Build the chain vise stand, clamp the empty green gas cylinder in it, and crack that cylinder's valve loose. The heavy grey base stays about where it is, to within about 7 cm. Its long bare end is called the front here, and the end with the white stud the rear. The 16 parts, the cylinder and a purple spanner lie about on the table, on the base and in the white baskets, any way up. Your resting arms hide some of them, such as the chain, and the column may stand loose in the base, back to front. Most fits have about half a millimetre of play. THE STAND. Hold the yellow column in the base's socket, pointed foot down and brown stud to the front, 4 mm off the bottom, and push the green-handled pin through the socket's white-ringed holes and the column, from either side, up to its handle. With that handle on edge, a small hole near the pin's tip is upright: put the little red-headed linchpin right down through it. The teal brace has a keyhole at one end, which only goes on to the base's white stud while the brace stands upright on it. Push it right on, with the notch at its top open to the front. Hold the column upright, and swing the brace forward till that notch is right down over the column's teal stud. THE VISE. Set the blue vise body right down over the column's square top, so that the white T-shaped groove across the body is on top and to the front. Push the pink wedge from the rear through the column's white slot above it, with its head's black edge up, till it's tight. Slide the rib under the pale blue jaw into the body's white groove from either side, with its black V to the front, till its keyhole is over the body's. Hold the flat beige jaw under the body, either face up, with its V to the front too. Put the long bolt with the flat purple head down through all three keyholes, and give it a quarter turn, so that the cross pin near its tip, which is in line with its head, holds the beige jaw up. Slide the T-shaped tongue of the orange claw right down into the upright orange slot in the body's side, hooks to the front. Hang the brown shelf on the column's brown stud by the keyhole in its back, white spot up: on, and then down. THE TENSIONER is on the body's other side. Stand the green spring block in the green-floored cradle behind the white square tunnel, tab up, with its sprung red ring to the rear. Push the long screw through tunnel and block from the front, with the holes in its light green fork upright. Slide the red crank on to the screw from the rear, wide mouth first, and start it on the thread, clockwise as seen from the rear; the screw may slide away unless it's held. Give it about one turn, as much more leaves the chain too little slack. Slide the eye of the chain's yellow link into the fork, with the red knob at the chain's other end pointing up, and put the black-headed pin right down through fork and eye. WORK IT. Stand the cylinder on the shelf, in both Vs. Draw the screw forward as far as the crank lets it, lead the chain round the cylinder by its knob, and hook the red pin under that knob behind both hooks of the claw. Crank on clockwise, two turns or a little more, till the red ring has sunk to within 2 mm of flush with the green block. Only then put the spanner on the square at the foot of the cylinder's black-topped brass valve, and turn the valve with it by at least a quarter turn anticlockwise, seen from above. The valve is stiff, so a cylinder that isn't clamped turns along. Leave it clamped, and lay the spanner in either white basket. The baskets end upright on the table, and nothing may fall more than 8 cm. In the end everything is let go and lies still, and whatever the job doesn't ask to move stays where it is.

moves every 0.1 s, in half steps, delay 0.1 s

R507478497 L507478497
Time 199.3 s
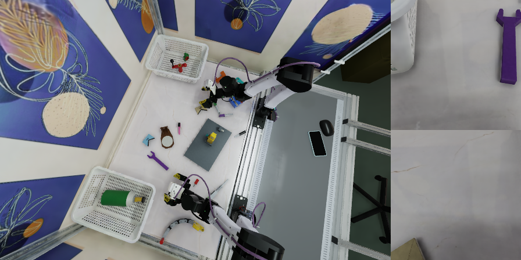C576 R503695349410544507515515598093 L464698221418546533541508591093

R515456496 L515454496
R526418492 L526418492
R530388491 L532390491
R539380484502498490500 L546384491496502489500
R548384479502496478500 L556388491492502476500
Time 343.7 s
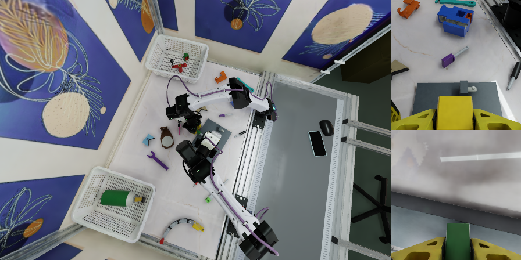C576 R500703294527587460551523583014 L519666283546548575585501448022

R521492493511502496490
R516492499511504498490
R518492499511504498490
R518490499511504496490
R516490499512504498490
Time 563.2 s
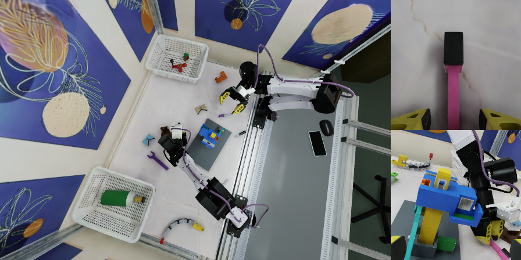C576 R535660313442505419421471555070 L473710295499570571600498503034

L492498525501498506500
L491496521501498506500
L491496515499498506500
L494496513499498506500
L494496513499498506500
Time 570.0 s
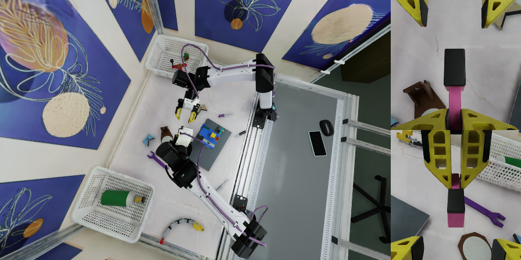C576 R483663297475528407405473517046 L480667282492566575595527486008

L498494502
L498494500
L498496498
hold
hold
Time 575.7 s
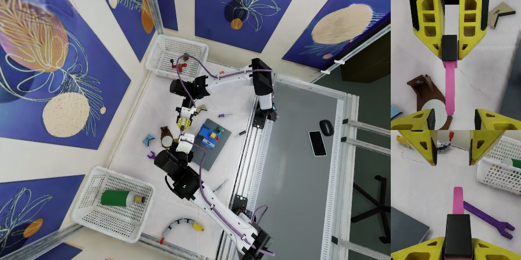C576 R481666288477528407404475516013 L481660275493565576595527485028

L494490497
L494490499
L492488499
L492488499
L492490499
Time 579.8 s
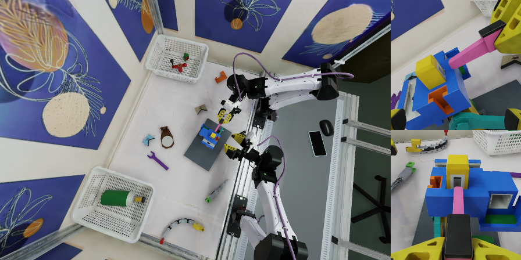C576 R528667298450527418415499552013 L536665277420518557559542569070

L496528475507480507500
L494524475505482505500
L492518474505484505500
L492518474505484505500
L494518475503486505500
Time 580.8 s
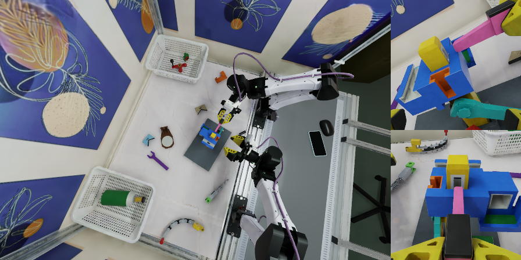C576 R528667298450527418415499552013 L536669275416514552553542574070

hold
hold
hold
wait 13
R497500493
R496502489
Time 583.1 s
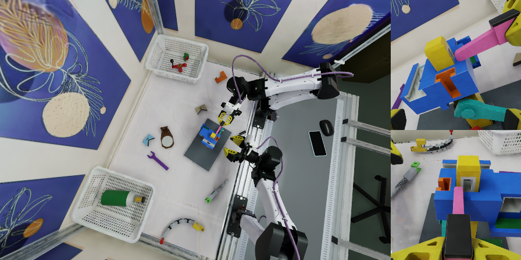C576 R529667295452528417413501550013 L535669274415513550551541576070

R487498506501506504490
R487498506501506504490
R489498504
R491496503
R496498501
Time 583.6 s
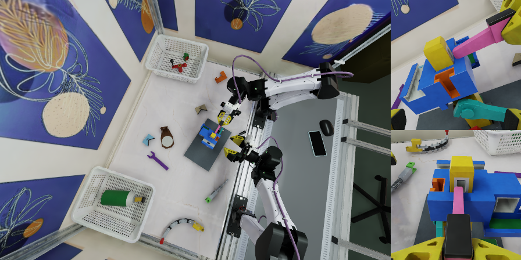C576 R528667296450528418415499552013 L535669274415513551551541576070

hold
hold
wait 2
R498502498
R497502495
R497502493
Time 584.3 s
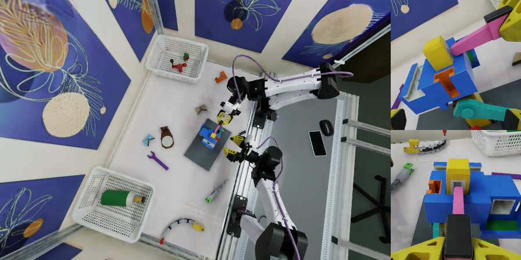C576 R527667296449527419415498553013 L535669274415513551551541575070

R495504493
R495504495
R493506495
R494506497
R496504499
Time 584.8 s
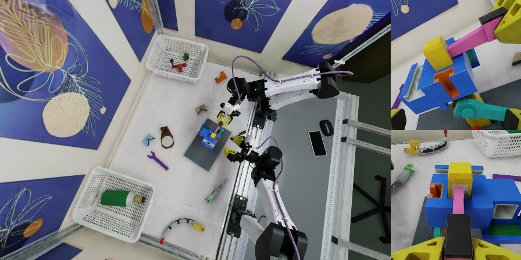C576 R527667295449527418415498552013 L535669274415513551551541575070

R496504499
R498504500
R498504500
hold
hold
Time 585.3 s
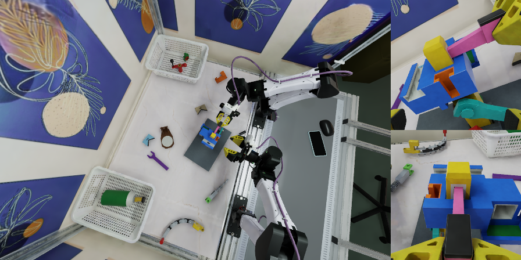C576 R526667294449527418415498553013 L535669274415513551551541575070

R497502495
R493502491
R493502491
R491500490
R492500489
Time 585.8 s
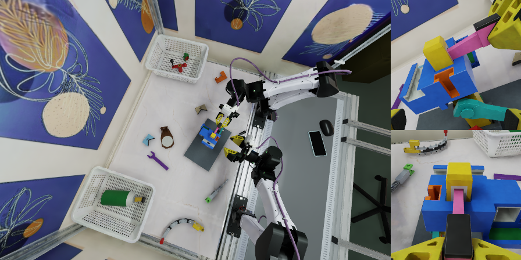C576 R526667293449528418415499552013 L535669274415513551551541575070

R491500490
R491500490
R492500489
R491500490
R491500490
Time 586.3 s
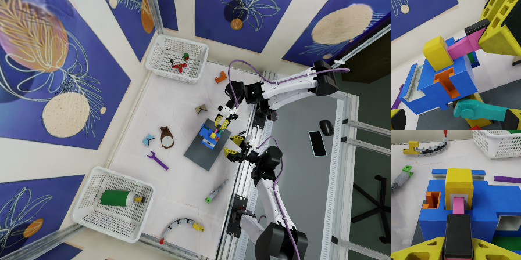C576 R524667291449527418415498552013 L535669274415513551551541575070

R490500488
R491500490
R493500495
R500500500
hold
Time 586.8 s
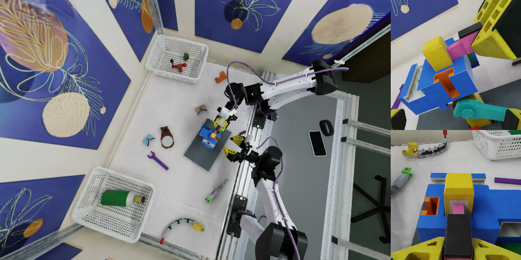C576 R523667289449527418415499552013 L535669274415513551551541575070

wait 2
R499496494500498502490
R498490488499496506490
R498490488499496506490
R498490489499496506490
R498490489499496506490
R498490489499496506490
R498490489499496506490
R498490489499496506490
R498490489499496506490
R500490490499496506490
R496488485499496508490
R495484481498494510490
R494480477498494510490
R494480477498494510490
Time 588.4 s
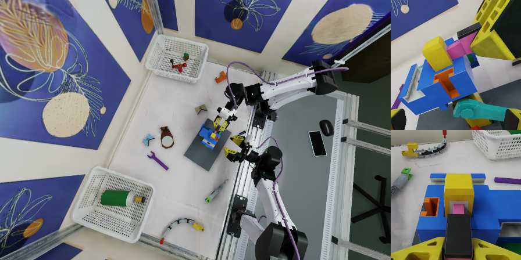C576 R523667289449527418415499553013 L535669274415513551551541575070

R493480479498494510490
R500500500500500500490
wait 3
R500500498500500500522
R500500498500500500522
R500500498500500500518
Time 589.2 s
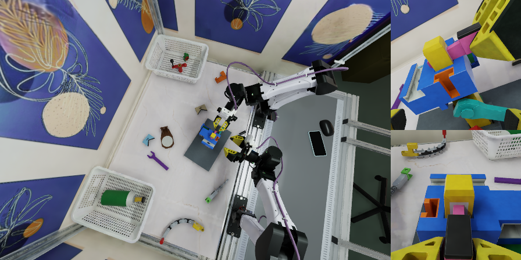C576 R523667289449527418415499553025 L535669274415513551551541575070

hold
hold
hold
R507494517 L484480497497504495519
R517490531 L467460493496506489519
R529482535500500502500 L448442485497510483511
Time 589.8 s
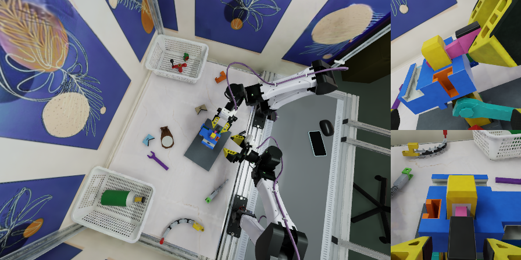C576 R523668289449527419415500553034 L535669274416515552552542574083

R540476531499498506500 L433428475499510480500
R547476520499494506500 L435440473497512479500
R551482510499494506500 L436458479493516481500
R552484504499496508500 L433470487493516481500
R553484499498498510500 L429472490495516481500
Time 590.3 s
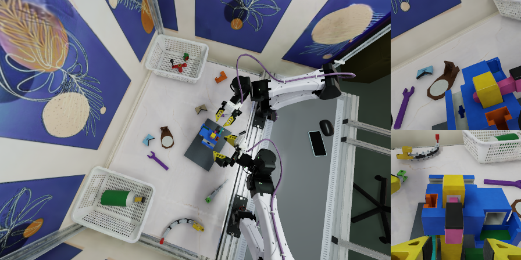C576 R527663295444524421418495557034 L521656270419524554559534573089

R539486498497498508500 L454478497496516485500
R533488499497500506536 L455476503502516488500
R529490499495502503536 L446476507504514490500
R531490499495504505519 L432470509506510491500
R522490502 L422470516510506491500
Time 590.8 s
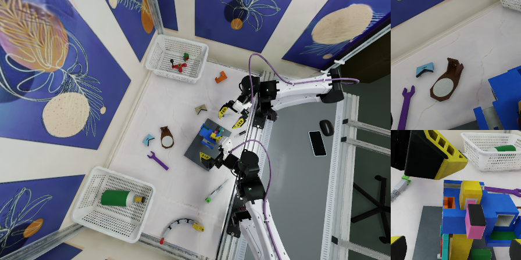C576 R534660295442519421419489557069 L508654268423533555564530571089

R510494504 L427482527508508491500
R501498504 L424494532506508491500
L449492526507508495500
L447492528509504497500
L441494529511502496500
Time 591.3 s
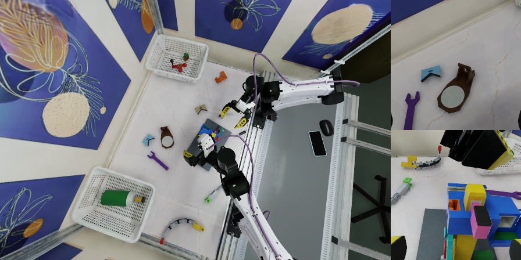C576 R536659295441518421419489558069 L492654271425538554564525572089

L420498533511498496500
L433490526512498498500
L437492526512498498500
L434496530515496496500
L420504531515494494500
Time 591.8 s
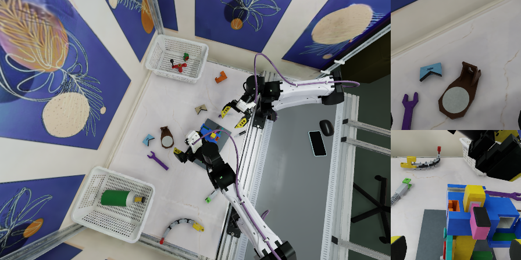C576 R536658295440517422420488559069 L481659274426544550564524573089

L435504524515494496500
L438510520513494494500
L438512522515492492500
L425518524514490490500
L439518514511492492500
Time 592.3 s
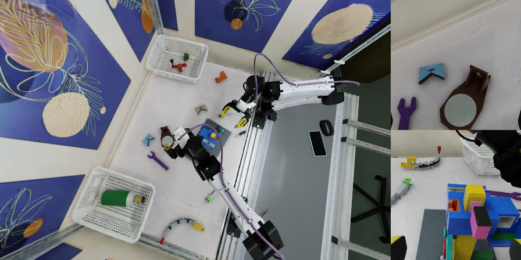C576 R536658295440517422420489559069 L469666278426549546561520577089

L442528509510492487500
L444536505509492485500
L434548507507492483500
L447544501507494485500
L452552496505494483500
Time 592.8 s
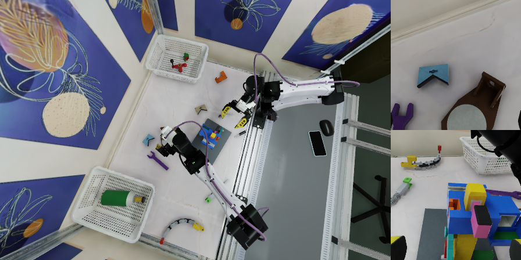C576 R536659295440518422420489559069 L457675280427554542558515580089

L450552494505494483500
L440558496505492481500
L450548494505494485500
L457552489505494483500
L463548488505496483500
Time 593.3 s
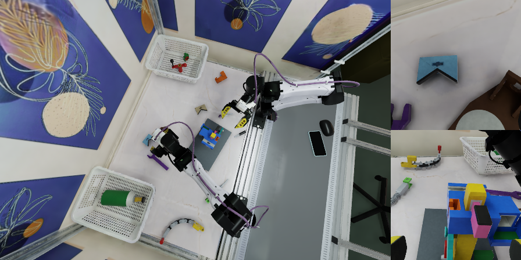C576 R536659295440518422420489559069 L448686279432562538556511582089

L461544490507496485500
L463542488504496487500
L473534490504496488500
L479526493506498489500
L481522493508498491500
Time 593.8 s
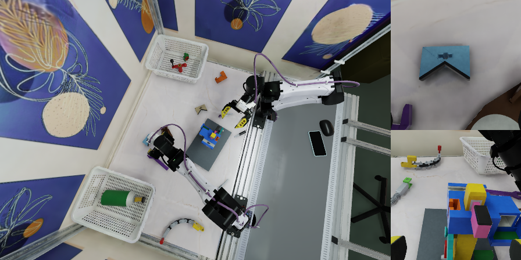C576 R536659295440518422420489559069 L443694277436568536554507584089

L479520493508498491500
L479522491505496493500
L479520491505496493500
L481520491505498493500
L481520491505498493500
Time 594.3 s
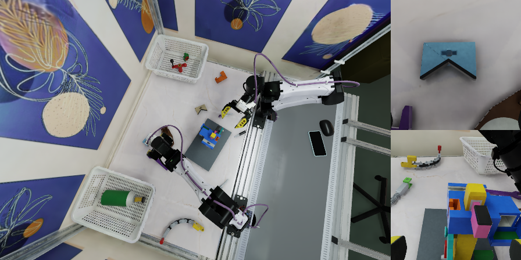C576 R536659295440518422420489559069 L441697276438570536554505584089

L483516493505498495500
L487512494505498495500
L490508496505498497500
L490504496505498497500
L490506496505498497500
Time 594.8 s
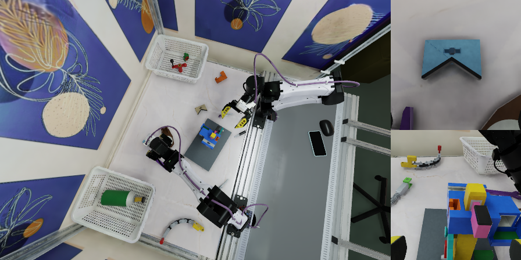C576 R536659295440518422420489559069 L440699275439571536554504584089

L490504496507498497500
L492506497
L494504497
hold
hold
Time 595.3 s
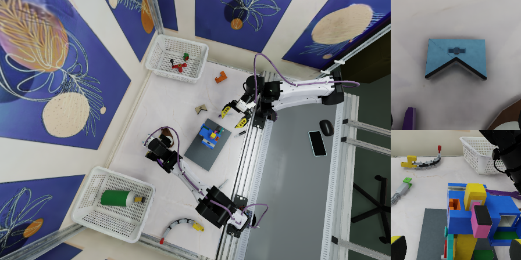C576 R536659295440518422420489559069 L439700274440571536553502585089

L499498504
hold
hold
hold
L487510508
L477522515500502502500
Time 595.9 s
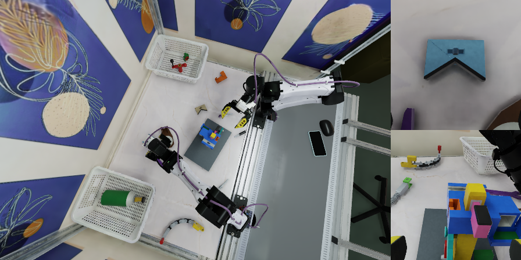C576 R536659295440518422420489559069 L438700275440571537553501585089

L469532517
L469528517500504502500
L469516515501506504500
L471502514501506504500
L475496514501506506500
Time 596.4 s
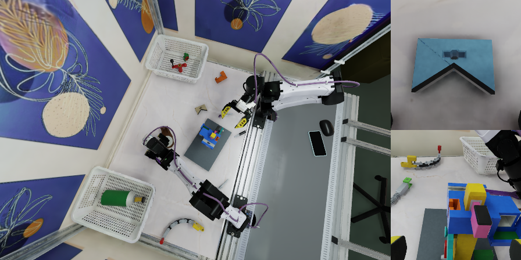C576 R536659295440518422420489559069 L434708277442572537554500584089

L480496513499504506500
L484502512499504504500
L484506510497504504500
L484508510497504504500
L487504508497504504500
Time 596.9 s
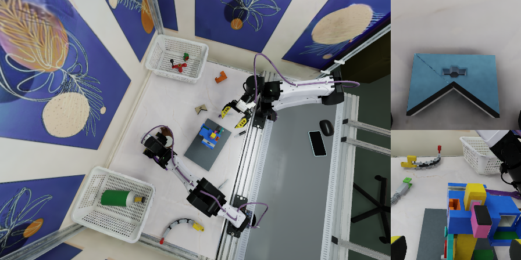C576 R536659295440518422420489559069 L431709279441571538554499584089

L489498504497504504500
L493494503497504504500
L494494501497504504500
L494494501497504504500
L494494501497504504500
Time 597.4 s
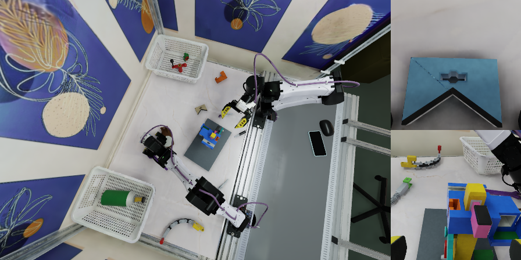C576 R536659295440518422420489559069 L430710280441571538554499584089

L496496501
L498498500
hold
hold
L500500498500500500460
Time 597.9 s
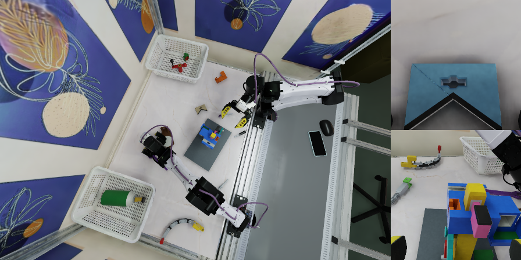C576 R536659295440518422420489559069 L430709280441571539555501583089

L500500498500500500460
L500500500500500500460
L500500500500500500460
L502500500500500500460
L500500500500500500460
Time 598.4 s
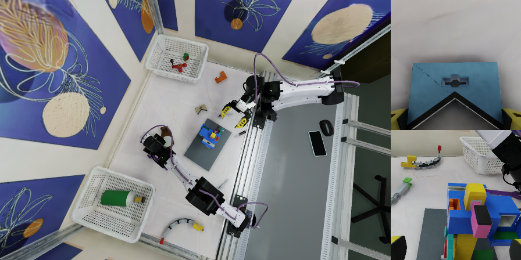C576 R536659295440518422420489559069 L430709280441571538555501583062

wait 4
L502478500
L504456499500502498490
L533428495495514495490
L560402490491524492490
L590376482489536492490
L608354481491542494490
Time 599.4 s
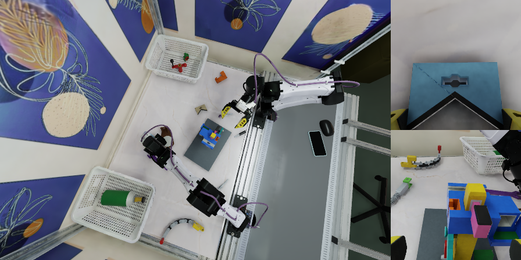C576 R536659295440518422420489559069 L433706280446574540561502580062

L588388484492534497490
L598408484491536494490
L613430478487540490490
L636428472486546488490
L642400473493552493490
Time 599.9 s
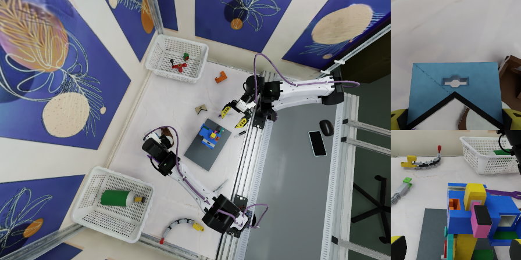C576 R536659295440518422420489559069 L446686276455576547575504565062

L612412484498540498490
L614412484500542498490
L623422482500546498490
L640426472499554496490
L651414468503558496490
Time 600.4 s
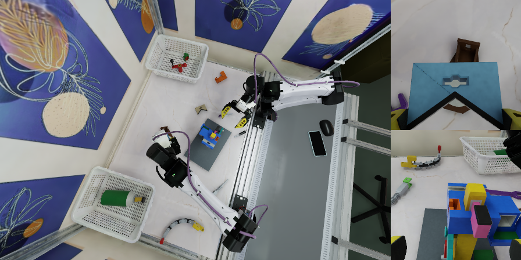C576 R536659295440518422420489559069 L461670273466575557589505545062

L645420469505556497490
L641438468503552494490
L629462468501546492490
L629478466500546488490
L631484465500546488490
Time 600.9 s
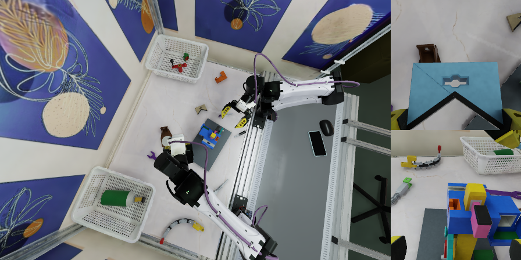C576 R536659295440518422420489559069 L479656269482572567598507519062

L627482466500544488490
L631486465502544490490
L635492465502546490490
L631500465502542488490
L629508466502544488490
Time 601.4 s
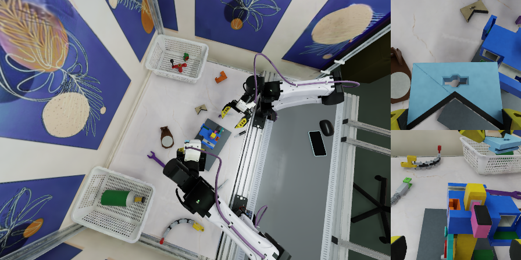C576 R536659295440518422420489559069 L495654265499572570600505496062

L629516466502544488490
L625520468502542490490
L625526470502542490490
L623530469503542492490
L612530472501538492490
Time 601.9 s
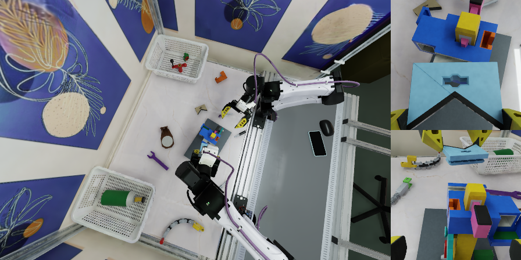C576 R536659295440518422420489559069 L511659261516571569596504474062

L602532474501536492490
L587526478503532492490
L579524478503528492490
L570518481505524495490
L559506485505520497490
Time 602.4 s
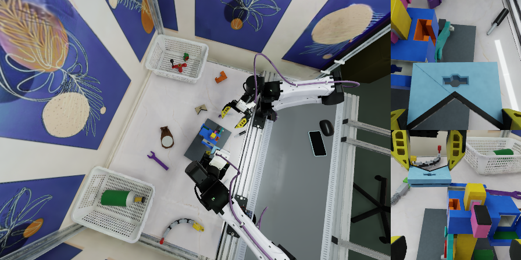C576 R536659295440518422420489559069 L523667259528571564590502457062

L540502490505514495490
L527494496505510495490
L518494499505508495490
L516496501503508492490
L512498504503508492490
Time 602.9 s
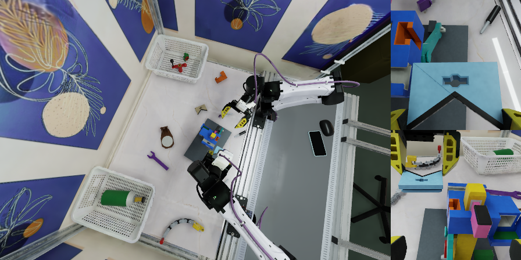C576 R536659295440518422420489559069 L525669259531571563588504452062

L509496506501508492490
L510488504503506492490
L514484500505506493490
L519486495503504492490
L519486495503504492490
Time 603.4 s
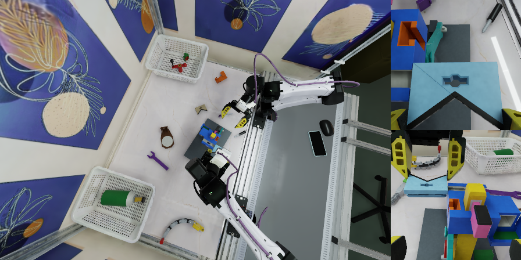C576 R536659295440518422420489559069 L524670260532571562587504450062

L519488495503502492490
L519488495503502492490
L517488493501502492490
L515490492501502494490
L513492492
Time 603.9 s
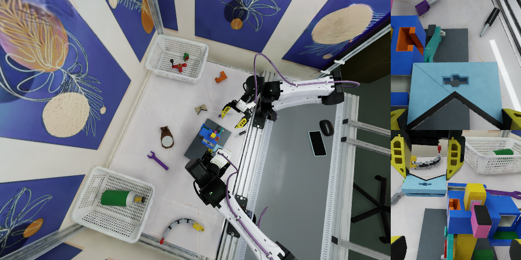C576 R536659295440518422420489559069 L525669261534570563586504449062

L509494493
L507496493
L505498495
L503500496
hold
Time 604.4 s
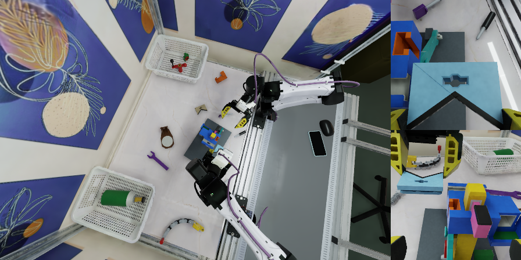C576 R536659295440518422420489559069 L526668260535569563586503449062

hold
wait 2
L493502503
L489502504
L485502508500500498490
L485502508
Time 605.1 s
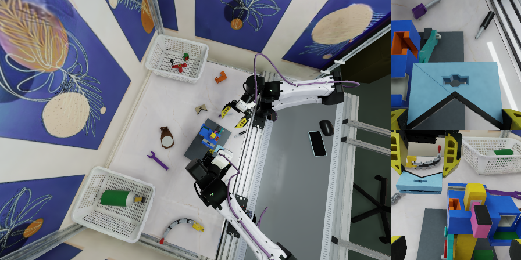C576 R536659295440518422420489559069 L526668260535569563586503449062

L489506506
L493510505
L495510505
L495510505
L495510505
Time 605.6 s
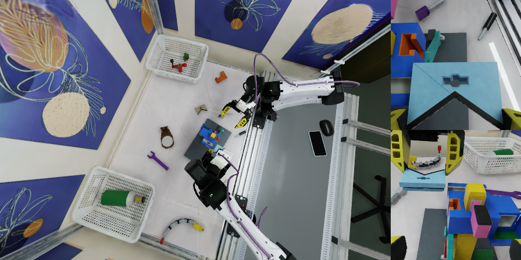C576 R536659295440518422420489559069 L525667260535568564586504449062

L495508503
L495504503
hold
hold
hold
